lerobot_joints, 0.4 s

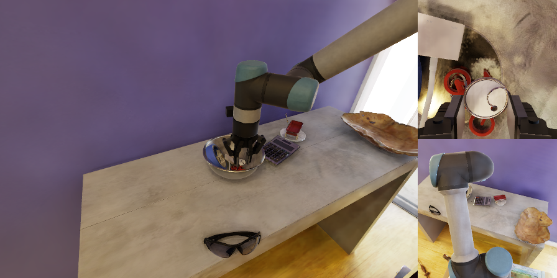R joints -153 -49 91 -132 -90 50, 532 427 50, 0 -1 -100, -38 -92 1, 27. Camera 138 768 477, 73 -40 -56, -49 -87 -1
{"j1.pos": -152.5, "j2.pos": -49.1, "j3.pos": 91.1, "j4.pos": -131.8, "j5.pos": -90.1, "j6.pos": 49.9, "grip.pos": 32}

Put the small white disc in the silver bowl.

{"j1.pos": -152.5, "j2.pos": -48.7, "j3.pos": 91.3, "j4.pos": -132.4, "j5.pos": -90.1, "j6.pos": 50.0, "grip.pos": 20}
